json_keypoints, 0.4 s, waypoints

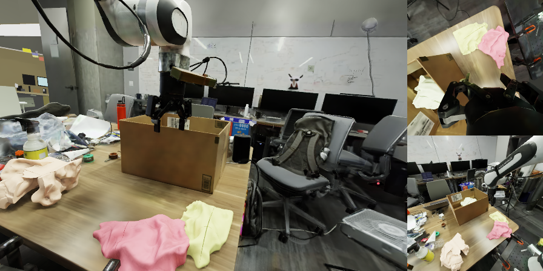R 497 -81 286, -4 1 -100, -85 53 4, 84. Camera 17 -266 412, 96 16 -25, 18 -98 8
{"arm": {"points": [501.9, -82.3, 406.3, 540.6, -108.7, 284.3, 452.8, -53.8, 288.6]}}

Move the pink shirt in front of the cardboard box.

{"arm": {"points": [401.0, -76.3, 327.8, 423.0, -123.0, 207.8, 377.1, -30.7, 207.8]}}
